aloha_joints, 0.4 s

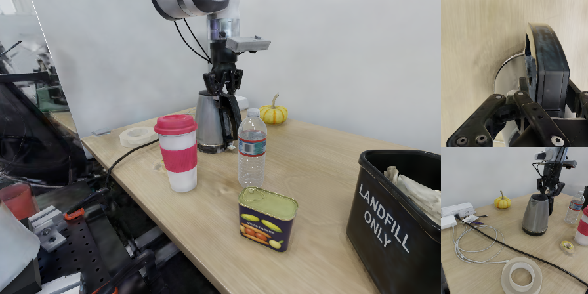R joints 7 15 -1 -121 2 135 -88, 569 63 161, -2 -1 -100, -100 -3 2, 45. Camera 133 -412 336, 59 68 -45, 74 -67 -3
[0.126, 0.258, -0.014, -2.108, 0.029, 2.356, -1.530, 0.51]

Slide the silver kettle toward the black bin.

[0.127, 0.248, -0.012, -2.133, 0.031, 2.391, -1.527, 0.00]
